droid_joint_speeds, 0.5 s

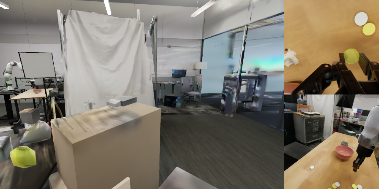R joints 31 17 -21 -140 14 157 -2, 484 63 83, 1 0 -100, 1 100 0, 27. Camera 2899 -3476 615, 7 98 -20, 100 -7 0

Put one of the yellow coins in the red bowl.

[-0.02, 0.00, 0.02, 0.00, -0.01, 0.00, 0.00, 1.00]
